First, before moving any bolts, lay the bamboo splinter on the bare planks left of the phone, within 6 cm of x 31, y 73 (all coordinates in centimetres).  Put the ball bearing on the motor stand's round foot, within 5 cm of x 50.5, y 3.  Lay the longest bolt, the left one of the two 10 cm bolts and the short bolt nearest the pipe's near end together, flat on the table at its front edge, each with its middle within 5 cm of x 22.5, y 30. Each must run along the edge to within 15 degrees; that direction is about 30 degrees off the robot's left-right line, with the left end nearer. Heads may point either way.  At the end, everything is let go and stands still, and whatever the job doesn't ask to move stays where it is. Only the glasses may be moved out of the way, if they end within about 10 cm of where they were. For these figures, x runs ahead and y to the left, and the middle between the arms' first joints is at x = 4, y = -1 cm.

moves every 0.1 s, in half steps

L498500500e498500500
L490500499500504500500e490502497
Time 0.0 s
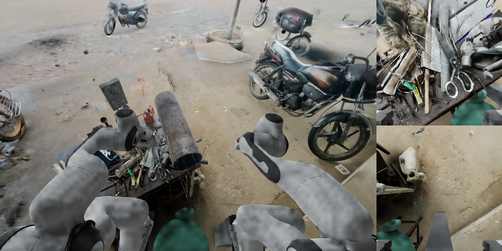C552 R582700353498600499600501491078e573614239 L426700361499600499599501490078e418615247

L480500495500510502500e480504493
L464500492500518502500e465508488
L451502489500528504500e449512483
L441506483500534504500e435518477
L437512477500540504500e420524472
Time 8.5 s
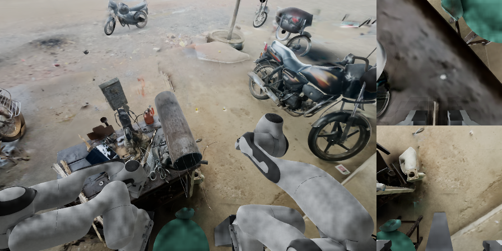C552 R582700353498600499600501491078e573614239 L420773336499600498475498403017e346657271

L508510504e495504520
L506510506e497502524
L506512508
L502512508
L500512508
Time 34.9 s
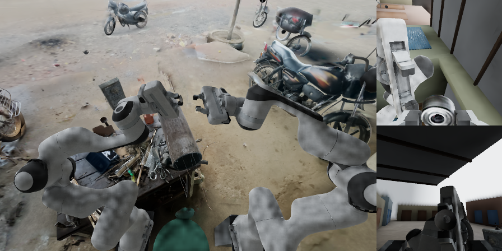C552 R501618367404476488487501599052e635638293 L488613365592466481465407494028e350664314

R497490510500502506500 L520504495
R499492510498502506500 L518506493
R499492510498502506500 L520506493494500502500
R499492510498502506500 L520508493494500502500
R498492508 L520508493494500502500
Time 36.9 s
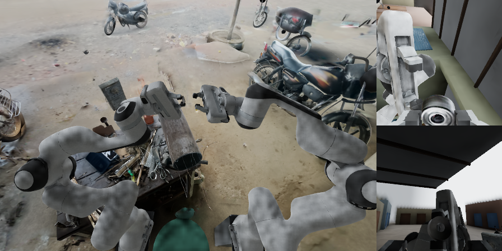C552 R501617368404473489488501599052e634638295 L490613365593466483465406496028e351663315

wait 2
R478496497
R456490496
R444486495
R438484497
R446480503
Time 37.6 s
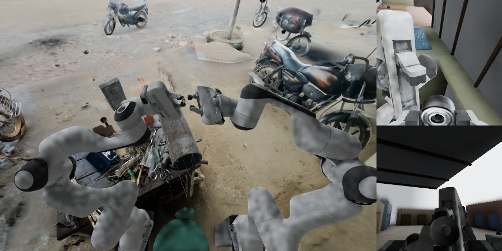C552 R494616366405472488487501599052e633638299 L490613365593466482465406496028e351663315

R452478509
R463480514
R469484516
R475488515502504496500
R479492517502504494500
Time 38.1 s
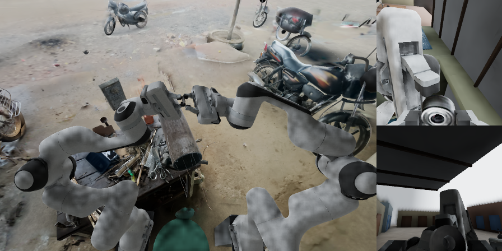C552 R491614365405471488487502599052e631638302 L490613364593466482465406496028e351663315

R481494517502504494500
R481494517502504494500
R481494515502504494500
R481496513502504494500
R478500509502502494500
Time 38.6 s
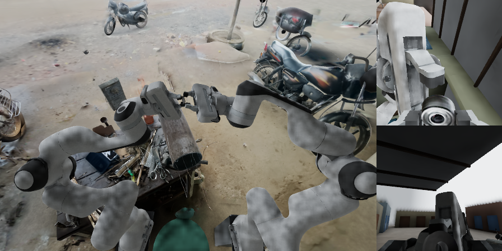C552 R491613367405471489488502599052e630637302 L490613364593466482465406496028e351663315

R482504503502500494500
R486504501
R496504498
hold
R508500498
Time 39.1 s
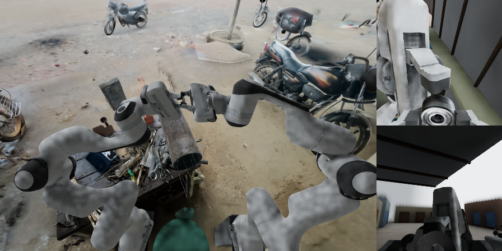C552 R487614367404474489489500599052e626634301 L490613364593466482465406496028e351663315

R510500499
R510500499
R510500499
R508500498
R508498498
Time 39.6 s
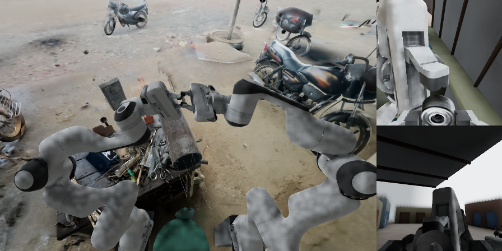C552 R488614368404474489489501599052e627634301 L490613364593466482465406496028e351663315

R506498496
R506500496
R504500496
R504500494500500502495
R504500494500500502495
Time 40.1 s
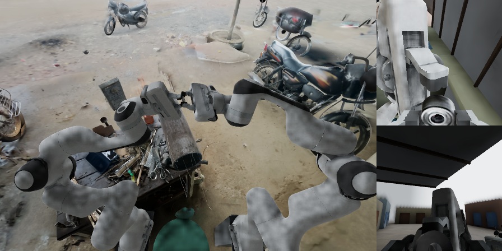C552 R488614368404473489489501599045e627634301 L490613364593466482465406496028e351663315

R504500494500500502491
R502500494500500500491
R500502494502500500495
R500502500502502500491
R500502500502502500491
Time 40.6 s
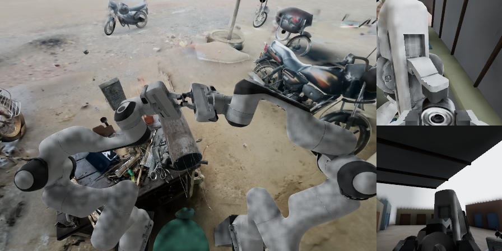C552 R489613367404473489488502599032e627634301 L490613365592466482465406497028e351663315

R500502500502502500491
R500502500502502500495
R500502500502502500495
R498502500502500500495
R498502500502500500506
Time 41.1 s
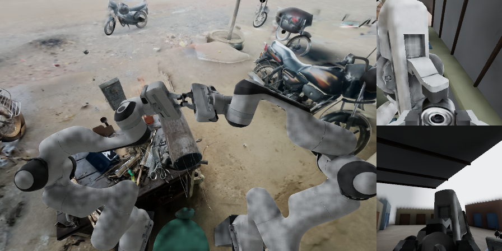C552 R489613367404473489488502599032e628635301 L490613365592466482465406497028e351663315

hold
hold
L500500500500498500523
L500500500500498500523
L500500500500498500515
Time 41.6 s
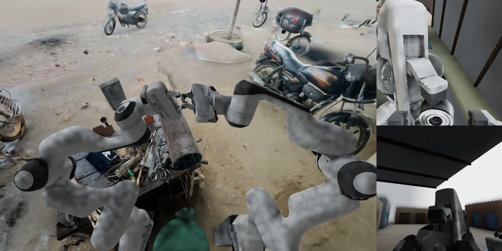C552 R488614367404473489489500599032e628635301 L490613365592466482465406497052e351663315

hold
R500498504
R502498504
R502498504
R500496502
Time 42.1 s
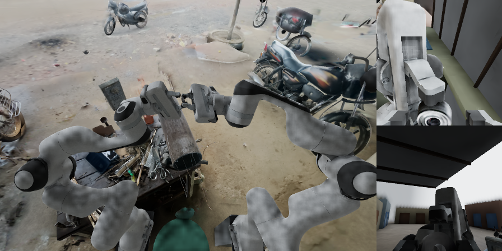C552 R489614367404473489489500599032e628635301 L490613365593466483465406496049e351663314

R500496502
R532506506 L470510500500502500500
R563516511500498498500 L438522503498504500500
R601530521502496492500 L403530485492512504500
R629544523503492486500 L376536464486520509500
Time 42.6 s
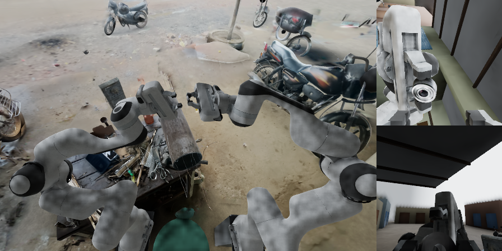C552 R496616370404474489488500599032e631636298 L484614365592466482466406500049e348663307

R654558532507490478500 L360552435483530519500
R664568537508486470500 L353566414483538527500
R667576545510484463500 L355596407490542535500e475526329
R663578554512484459500 L357618411496542540500e488524350
R639590561512484457500 L364640423502540546500
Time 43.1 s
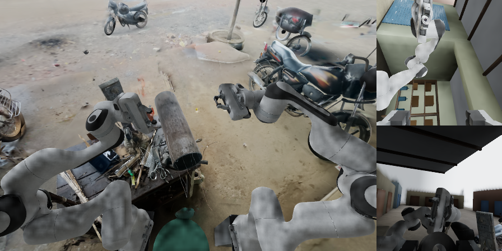C552 R528629379403491479479494598032e638640286 L457627351591483463486402512049e343665278

R616600566512484455500 L368654433509538550500
R574628566512484453500 L373658441511538550500
R542648568511484451500 L371656447513540551500
R510666570513484449500 L367652451513540551500e507496472
R494678568515484447500 L365650453513540553500e507490478
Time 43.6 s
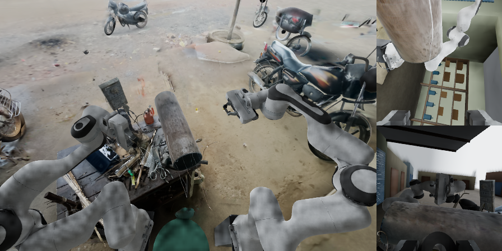C552 R542656389406512470469493595032e638644294 L434656339580514441519402503049e343668264

R492682569517484447500 L361652453513538553500
R497680566519484447500 L359654455513538555500
R501676564521484449500 L366660461513532557500
R503670562521484449500 L370664467513526561500
R485662553521486451500 L385672480514510569500
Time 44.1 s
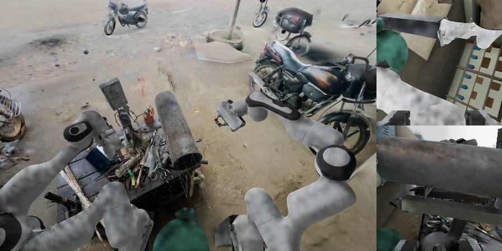C552 R538693399416538461456494590032e631647312 L411685332557545431552416488049e344669260

R466654546521486451500 L393676490514498575500
R438644531522486453500 L410686499516484583500
R419636520522486455500 L422694502519476589500e545426442
R407632515522488457500 L432698506519468593500e549416449
R405630513522488457500 L436700503517464595500
